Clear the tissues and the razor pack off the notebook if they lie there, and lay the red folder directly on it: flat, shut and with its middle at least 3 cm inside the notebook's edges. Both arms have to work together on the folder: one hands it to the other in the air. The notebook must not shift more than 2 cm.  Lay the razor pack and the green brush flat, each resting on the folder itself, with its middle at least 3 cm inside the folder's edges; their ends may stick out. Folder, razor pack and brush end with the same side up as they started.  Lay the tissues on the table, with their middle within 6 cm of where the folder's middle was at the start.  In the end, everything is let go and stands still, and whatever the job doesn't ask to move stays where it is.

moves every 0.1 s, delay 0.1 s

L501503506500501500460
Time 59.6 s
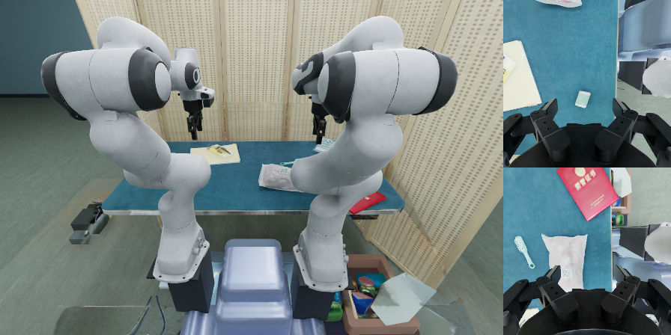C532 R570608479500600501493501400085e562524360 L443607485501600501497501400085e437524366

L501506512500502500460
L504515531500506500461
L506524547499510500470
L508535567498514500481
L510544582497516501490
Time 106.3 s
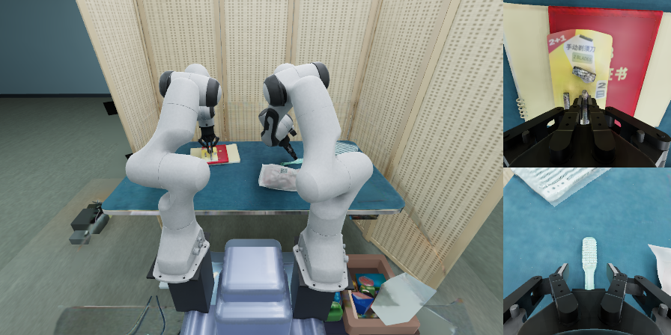C532 R563670554554583513525499403060e539545453 L438672568505599487597498523006e447554471

L495498505
L497498502
L498498499
L499498498
L500498497
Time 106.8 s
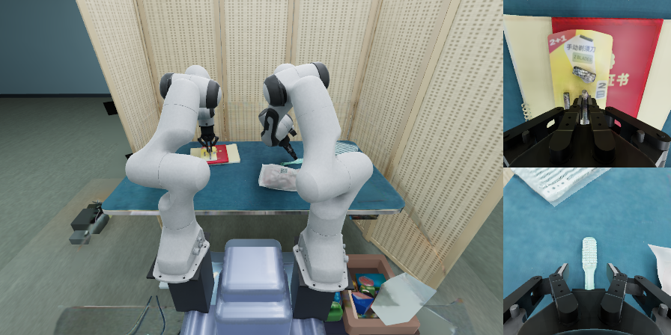C532 R563670554554583513525499403060e539545453 L436672570503599487598500521006e446556472

L500498497
L500498497
L500498497
L500498498
L500498498
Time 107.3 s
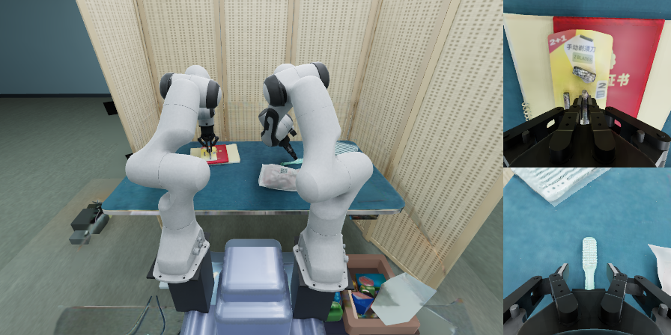C532 R563670554554583513525499403060e539545453 L436672570503599487597500522006e446556472

L500498498
L500498498
L500498498
L500498498
L501498498
L501498498
L501498499
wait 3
R500503499 L501499500500500500530
R501506499 L501499499500500500530
R505513499 L501499499500500500527
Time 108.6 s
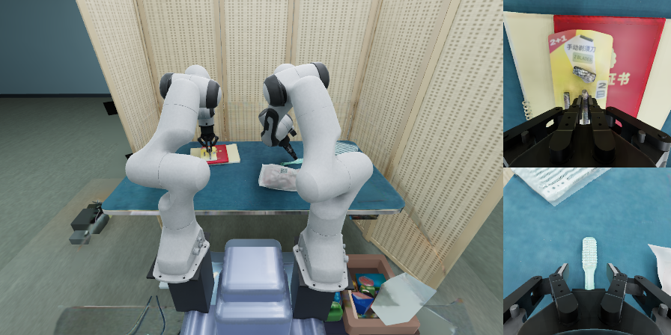C532 R563670554554583513525499403060e539545454 L436671570503599486597500522013e446555472

R509519499501501500500 L500500499500500500518
R511521501 L500500499500500500509
R511521504
R508516505502501502500 L500496499
R504511506503501502500 L500490499
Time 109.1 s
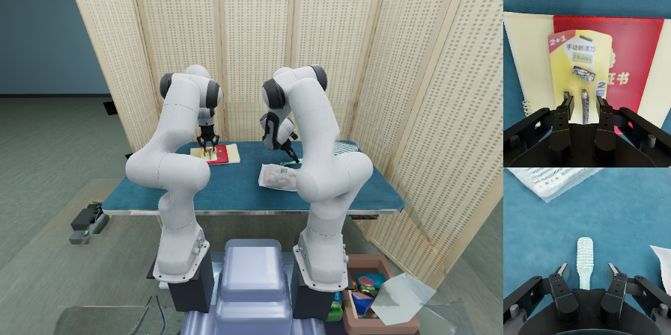C532 R566675553556582511524497403060e539548455 L437671570503599486597500522035e447555471

R502506506503501503500 L496475498
R500504506503500503500 L492463497501499500500
R500503505503500503500 L476453490502495500500
R500503505503500503500 L462449484502492500500
R500503504503500503460 L441454474503488500500
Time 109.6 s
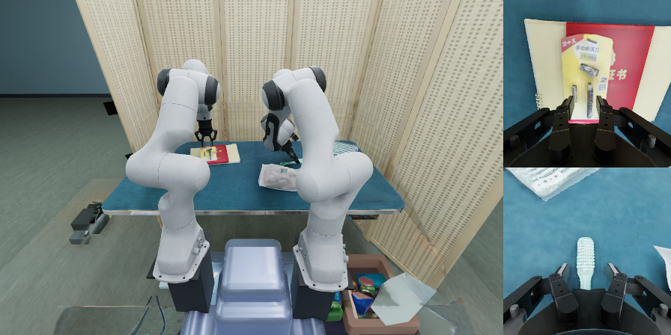C532 R567677553556582511524497403060e538549456 L433661569503599487597501524035e445550468

R500503503502501502460 L426461467504485500500
R500503501502501501460 L417468462504483500540
R499502499501501501460 L414471461505482501540
R497502499501500501460 L416472463506482502540
R498500499500500500469 L418471466507482502537
